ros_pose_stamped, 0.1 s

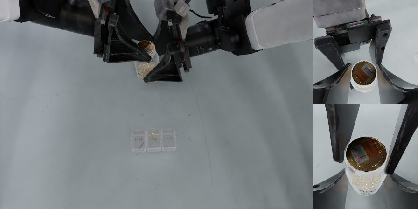R 417 0 42, -9 97 -21, 99 10 4, 50. L 414 -4 105, -15 -95 -26, -99 16 -3, 39. Camera 96 -14 459, 48 0 -88, -6 -100 -3
right_pose: {position: {x: 0.4168, y: 0.0001, z: 0.0419}, orientation: {x: -0.514, y: -0.585, z: -0.431, w: 0.456}}
right_gripper: {position: 0.0505}
left_pose: {position: {x: 0.4140, y: -0.0043, z: 0.1049}, orientation: {x: 0.506, y: -0.612, z: 0.403, w: 0.455}}
left_gripper: {position: 0.0385}

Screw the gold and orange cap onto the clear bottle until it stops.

right_pose: {position: {x: 0.4101, y: 0.0021, z: 0.0372}, orientation: {x: -0.496, y: -0.588, z: -0.413, w: 0.487}}
right_gripper: {position: 0.0085}
left_pose: {position: {x: 0.4112, y: -0.0044, z: 0.0916}, orientation: {x: 0.503, y: -0.615, z: 0.384, w: 0.470}}
left_gripper: {position: 0.0613}
